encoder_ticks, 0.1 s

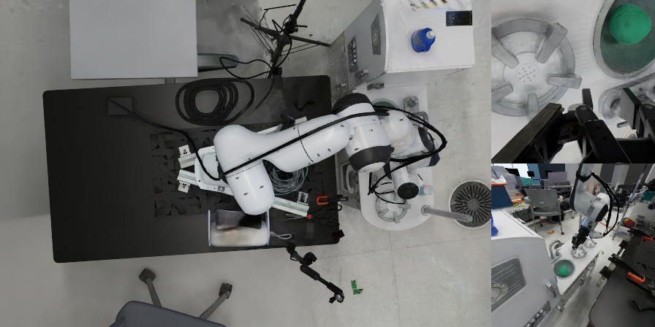R joints 22 66 -22 -98 95 141 -69, 607 49 109, 20 41 -89, 2 91 42, 32. Camera -58 22 2029, 5 0 -100, 100 -3 5
2301,2796,1793,928,3131,3651,1264,32

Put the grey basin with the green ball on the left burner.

2499,2829,1726,918,2904,3756,1672,32
